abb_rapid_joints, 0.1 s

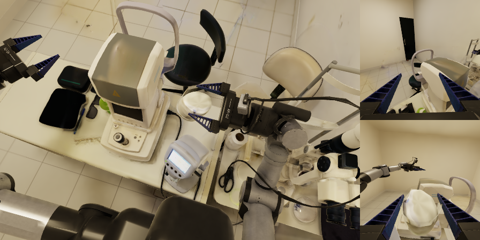R joints -61 -16 -13 -88 -101 82 -137, 423 47 476, -2 99 17, 99 1 11, 90. L joints 22 102 37 -51 -4 -69 -16, 449 526 520, 86 -50 -5, -50 -87 1, 103. Camera 139 11 1028, 35 10 -93, 28 -96 0
T_ROB_R: MoveAbsJ [-61.4,-16.0,-13.5,-88.5,-101.1,82.4,-137.2], vmax, fine, tool0;
T_ROB_R: g_MoveTo 89.8;
T_ROB_L: MoveAbsJ [21.8,102.3,37.4,-50.7,-4.1,-69.2,-16.1], vmax, fine, tool0;
T_ROB_L: g_MoveTo 102.7;

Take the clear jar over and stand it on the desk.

T_ROB_R: MoveAbsJ [-61.5,-16.0,-13.4,-88.4,-101.1,82.4,-137.2], vmax, fine, tool0;
T_ROB_R: g_MoveTo 79.4;
T_ROB_L: MoveAbsJ [22.8,103.1,39.8,-52.1,-6.0,-68.9,-17.3], vmax, fine, tool0;
T_ROB_L: g_MoveTo 103.4;
